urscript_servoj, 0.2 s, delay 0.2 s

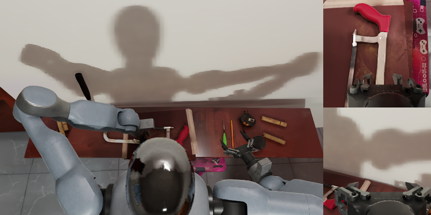R joints -41 -20 -60 128 59 45 13, 315 -326 203, 85 37 -38, 40 -92 0, 103. L joints -41 -54 104 -117 -73 38 3, 331 54 60, 4 -26 -97, -100 -7 -2, 50. Camera -45 5 1269, 42 -1 -91, 1 -100 2
servoj([-0.7203, -0.3574, -1.0406, 2.2260, 1.0231, 0.7874, 0.2256]) # right
rq_move(1) # right
servoj([-0.7079, -0.9389, 1.8107, -2.0353, -1.2778, 0.6560, 0.0565]) # left
rq_move(132) # left

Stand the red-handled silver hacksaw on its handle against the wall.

servoj([-0.6471, -0.3894, -1.1180, 2.2130, 1.0576, 0.8057, 0.1832]) # right
rq_move(0) # right
servoj([-0.7844, -1.0441, 1.8932, -1.9955, -1.3131, 0.5906, 0.1054]) # left
